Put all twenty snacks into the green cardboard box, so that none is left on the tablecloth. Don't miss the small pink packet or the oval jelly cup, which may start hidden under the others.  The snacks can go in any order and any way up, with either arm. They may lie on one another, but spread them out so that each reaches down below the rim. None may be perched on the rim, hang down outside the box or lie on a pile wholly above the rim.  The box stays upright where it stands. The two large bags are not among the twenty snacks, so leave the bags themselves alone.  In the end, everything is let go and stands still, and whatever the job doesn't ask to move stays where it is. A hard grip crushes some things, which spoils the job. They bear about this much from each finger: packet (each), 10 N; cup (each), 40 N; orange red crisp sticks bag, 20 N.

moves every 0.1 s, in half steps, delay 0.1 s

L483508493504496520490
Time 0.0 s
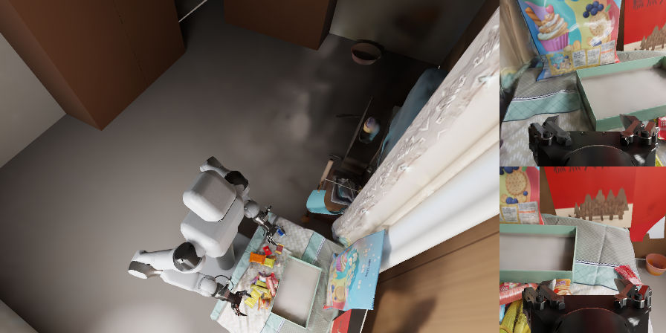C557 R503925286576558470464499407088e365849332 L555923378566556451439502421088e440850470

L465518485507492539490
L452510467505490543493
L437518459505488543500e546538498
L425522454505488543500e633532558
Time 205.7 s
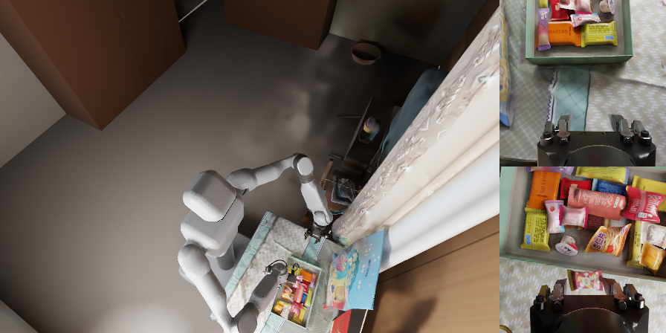C557 R545940323509600505476507403052e488823258 L598934381491598483409498541056e567795445

R500498504
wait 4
R527498504502504492500
R554496507507508483500
R586498508507510480500
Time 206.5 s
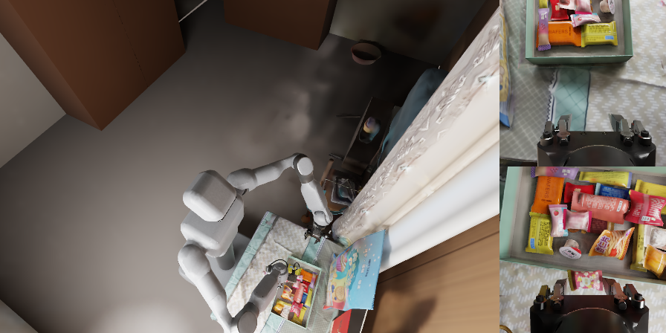C557 R549940325513599506475509404052e488824259 L598934381491598483409498541056e567795445

R607502508507510483500
R623500509506510481500
R624502506506510481500e520540537
R618514504505510484500e519550544
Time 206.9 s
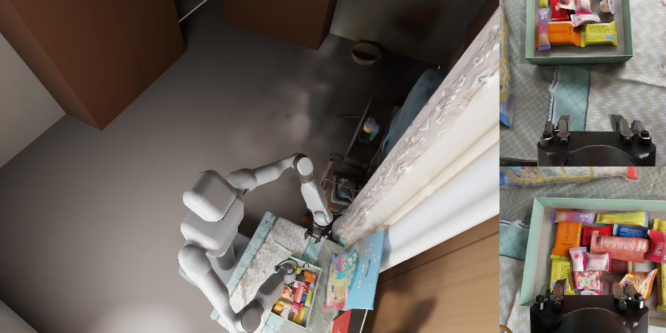C557 R571939328527596511472519406052e492827264 L598934381491598483409498541056e567795445

R616524508507510487500
R585542502505510488500
R557558492504510486500
R520560491502506495500e492548527
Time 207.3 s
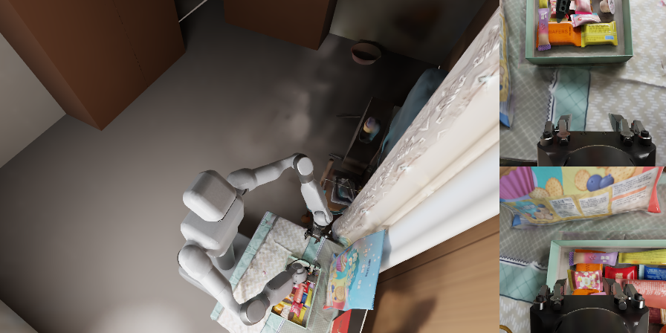C557 R592944331538591514469527409052e497835273 L598934381491598483409498541056e567795445

R502546492e492540523
R503528496
R501522497
R501514497500500500513
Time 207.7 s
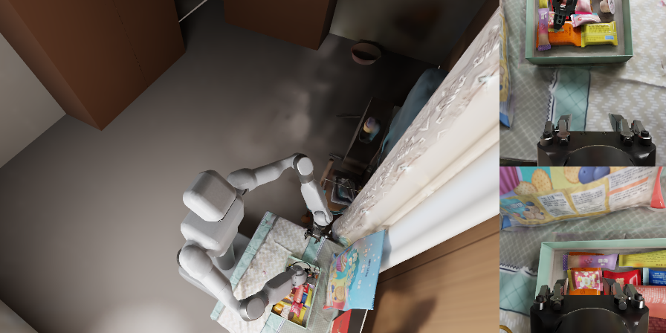C557 R594952330540591513467528410052e496842277 L598934381491598483409498541056e567795445

R498508496498500501513
R497506495498500501509
R496504497
R496504497
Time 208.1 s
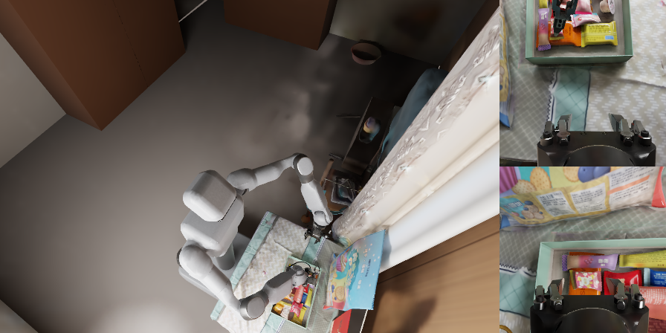C557 R594953330540591513467528410064e496842278 L598934381491598483409498541056e567795445

R496504497
R498504496
R498502496
hold
hold
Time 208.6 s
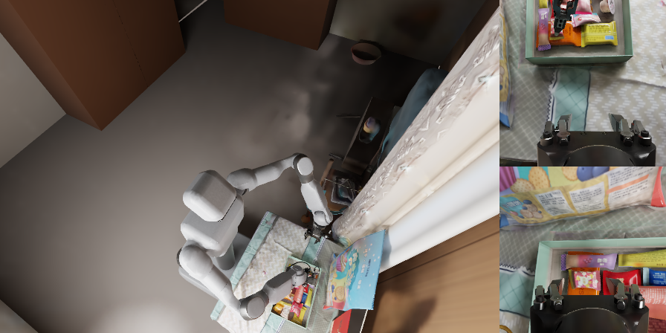C557 R593953330539591513467527410064e496842278 L598934381491598483409498541056e567795445

hold
hold
R500484500
R500470500
R491442487498498501500
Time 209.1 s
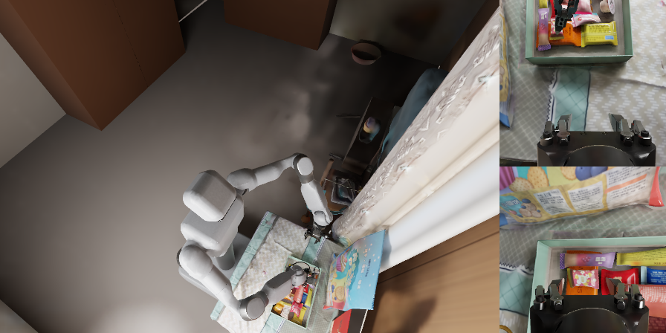C557 R593952329539591513467527409064e495841276 L598934381491598483409498541056e567795445

R479426473497494504500
R455440442498492505500e455470433
R435462421497490506500e438474427
R421486408495490507500
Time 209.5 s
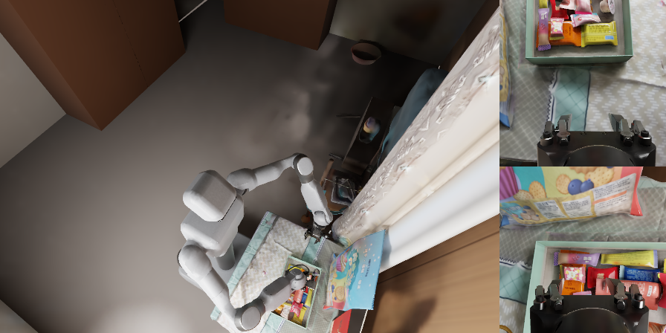C557 R585941320535593512470523408064e490835266 L598934381491598483409498541056e567795445

R424492414497490506500
R422496410498490508500
R420498407496490509500
R423496408494490510500
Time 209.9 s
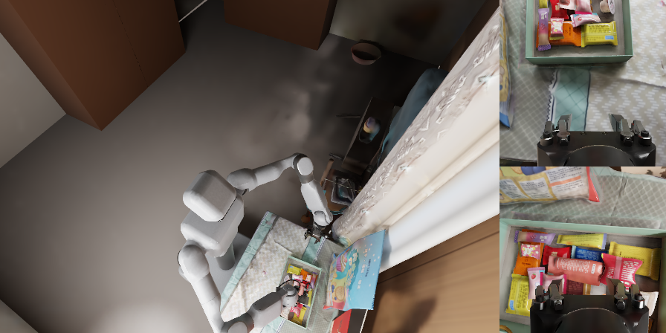C557 R569941300529595511475519405064e476829253 L598934381491598483409498541056e567795445

R424496409494490510500
R425496407494490510500
R422498406494492510500e458446468
R422498406495492512500e463442474
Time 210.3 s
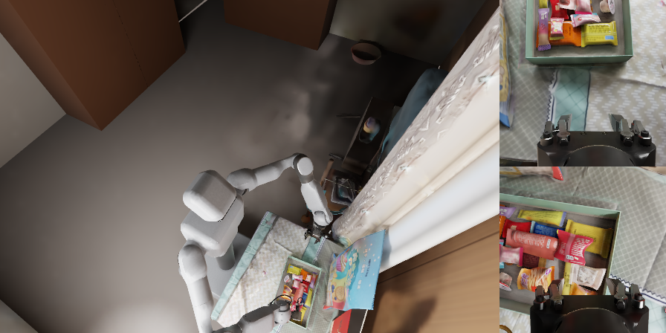C557 R552941280520598509481513403064e465822245 L598934381491598483409498541056e567795445

R425496402493490513500
R424498400493492513500
R422498397493492513500
R423510396491490514500e504438495
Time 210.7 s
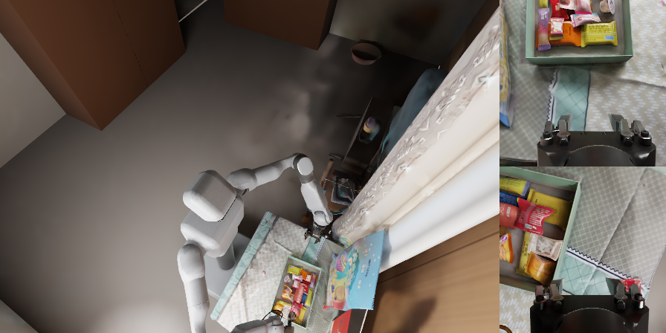C557 R535941262511599507487508401064e460810241 L598934381491598483409498541056e567795445

R426522397491490514500e509460500
R449544427492494511500
R471562454494496510500
R488556486498496505500
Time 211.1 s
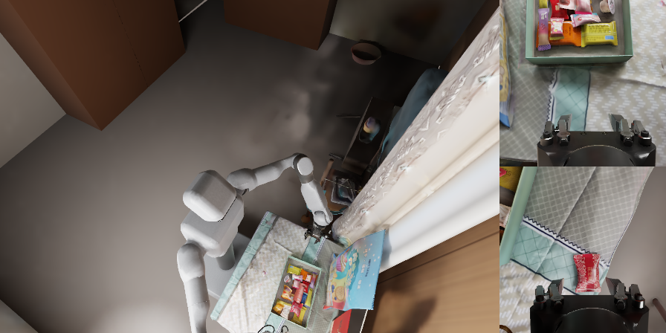C557 R522948245502600502493502400064e462803241 L598934381491598483409498541056e567795445

R496542488e543508516
R502526495e544494515
R502516495
R503506494
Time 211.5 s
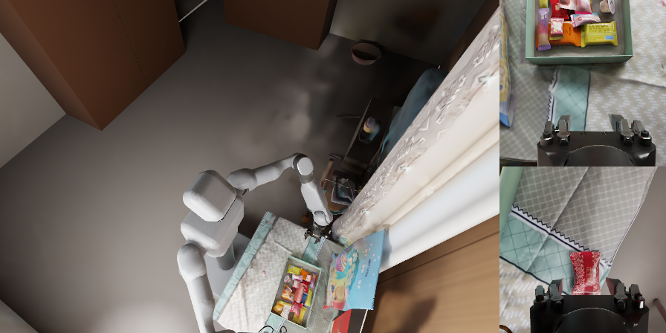C557 R521956244500600501494501400064e469806244 L598934381491598483409498541056e567795445

Re511496503
R503498501e509494504
R506496499
R506498499
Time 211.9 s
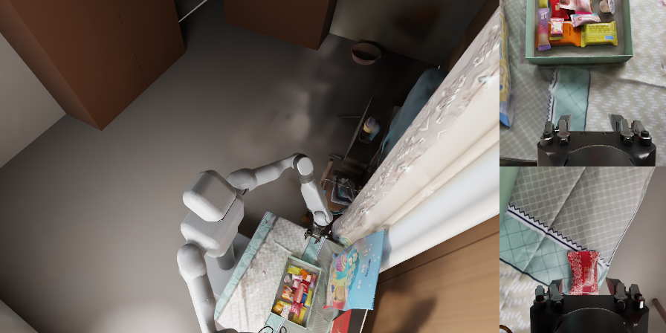C557 R521957243500600501494501400064e471806244 L598934381491598483409498541056e567795445

R505498502
hold
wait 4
R502506499500500500495
R502512499500500500495
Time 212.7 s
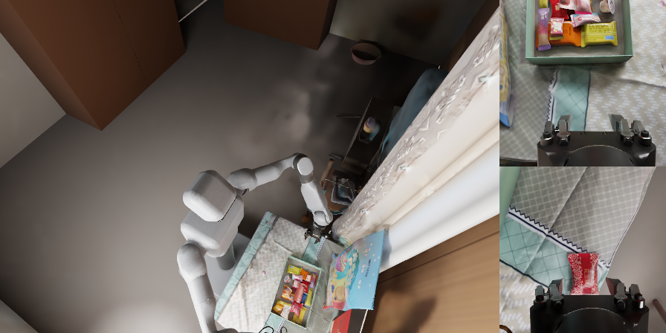C557 R522956243500600501494501400063e471806245 L598934381491598483409498541056e567795445

R500510500
R498510501e533490514
R500514500e539490518
R496514493
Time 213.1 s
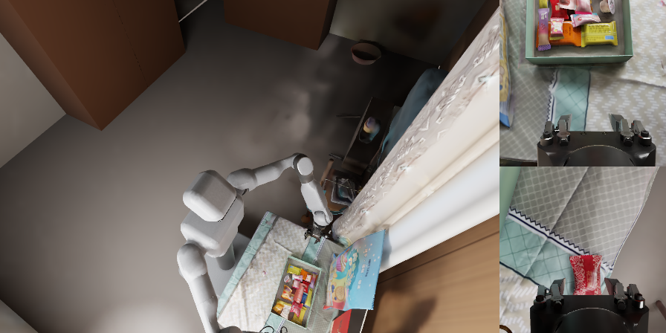C557 R522959245501600502494502400059e475806246 L598934381491598483409498541056e567795445

R495516491
R496518497
R497516499e525502514
R499510498e528496514
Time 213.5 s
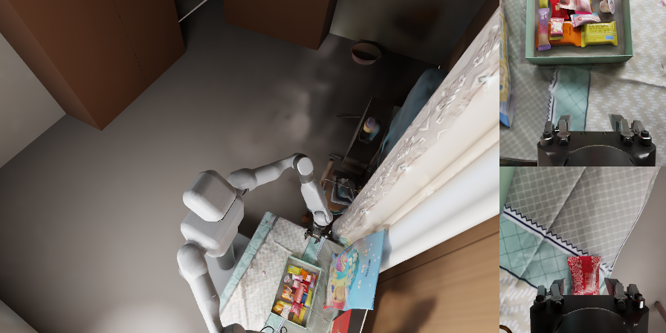C557 R522961244500600502494502400059e478807248 L598934381491598483409498541056e567795445

R497506495
R498506492
R498506496
R497508499e517500511
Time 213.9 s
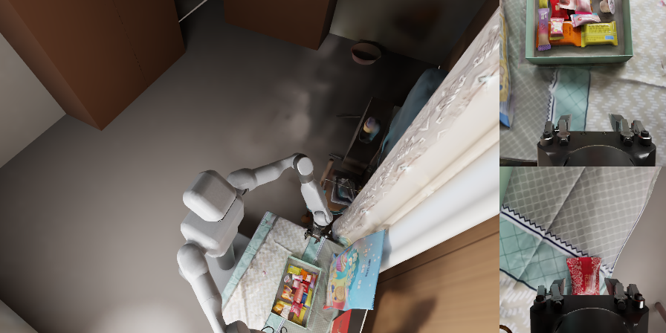C557 R522963244500600501494501400059e481807250 L598934381491598483409498541056e567795445

R497508499e520498512
R498506496
R500500500
R500500500
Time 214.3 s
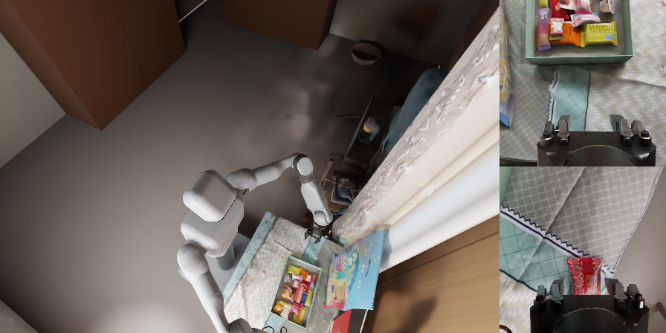C557 R522964244500600502494502400059e484807251 L598934381491598483409498541056e567795445

hold
hold
R499500498500500500495
R499498498498500501495
R499498498498500501495
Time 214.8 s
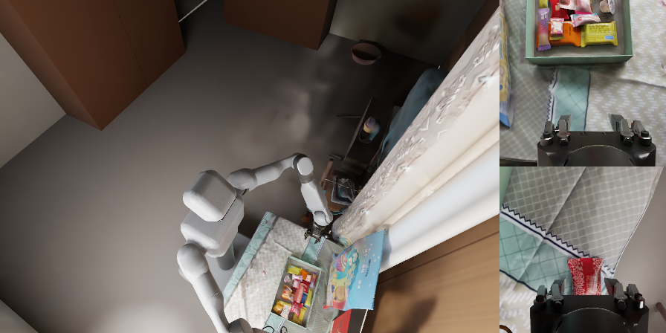C557 R522963244500600501494501400057e484807251 L598934381491598483409498541056e567795445

R498500501500500500495
R498500501500500500495
R498500501500500500495e507498505
R497500499498500501495
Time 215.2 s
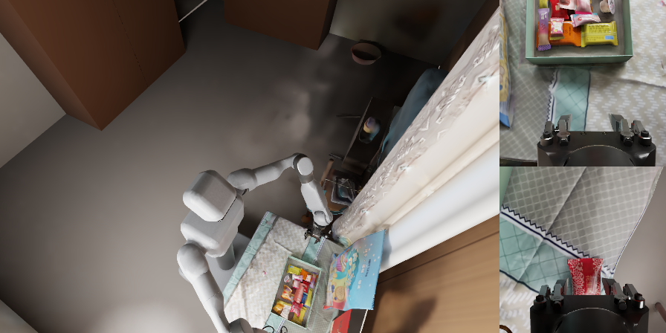C557 R522963244500600501494501400051e484806251 L598934381491598483409498541056e567795445

R500500500498500501495
R501500502500500500495
R501500502500500500495
hold
